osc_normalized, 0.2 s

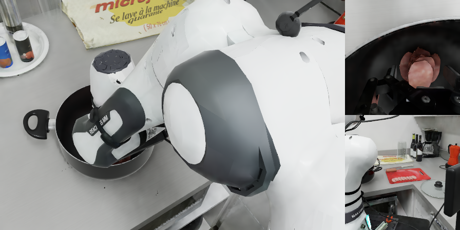R 477 226 19, 0 0 -100, -43 90 0, 87. Camera 9 199 857, 57 -12 -81, -6 -99 10

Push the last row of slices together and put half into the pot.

[0.000, -0.001, 0.004, 0.000, 0.000, 0.000, -1.00]
